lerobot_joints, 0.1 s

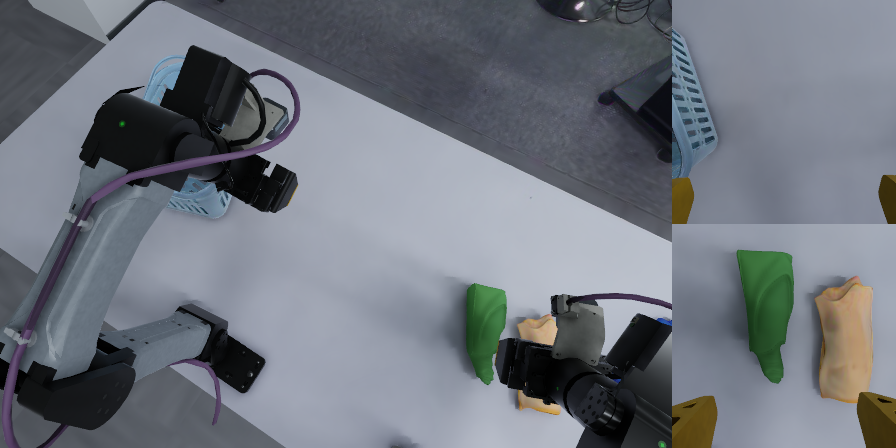R joints -5 65 66 -71 -10 -24, 237 -223 201, 37 15 -92, 36 -93 -1, 70. L joints 6 70 86 -81 3 6, 247 249 270, 42 -1 -91, -1 -100 0, 89. Camera 51 -7 803, 33 20 -92, 52 -86 0
{"right_j1.pos": -5.0, "right_j2.pos": 64.9, "right_j3.pos": 66.5, "right_j4.pos": -70.5, "right_j5.pos": -10.4, "right_j6.pos": -24.2, "right_grip.pos": 75, "left_j1.pos": 6.1, "left_j2.pos": 70.2, "left_j3.pos": 85.8, "left_j4.pos": -81.1, "left_j5.pos": 2.8, "left_j6.pos": 5.7, "left_grip.pos": 96}

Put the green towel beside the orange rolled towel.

{"right_j1.pos": -5.4, "right_j2.pos": 64.0, "right_j3.pos": 68.4, "right_j4.pos": -72.6, "right_j5.pos": -11.2, "right_j6.pos": -25.3, "right_grip.pos": 76, "left_j1.pos": 6.1, "left_j2.pos": 70.2, "left_j3.pos": 85.8, "left_j4.pos": -81.1, "left_j5.pos": 2.8, "left_j6.pos": 5.7, "left_grip.pos": 97}
